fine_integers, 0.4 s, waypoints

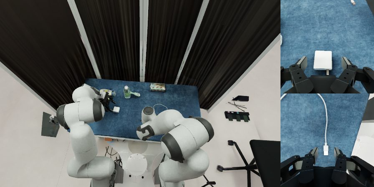R 327 -68 63, 0 0 -100, -99 -11 0, 35. L 512 234 74, -11 -63 -77, -99 16 1, 73. Camera -81 -29 1250, 53 2 -85, 2 -100 -1
32742,-6813,6312,23439,-20912,2,3534,51156,23424,7423,16489,-19410,5886,7285

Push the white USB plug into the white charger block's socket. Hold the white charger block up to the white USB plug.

32860,-6577,4292,23519,-20823,4,3580,51497,23311,5405,16182,-19185,6198,7300
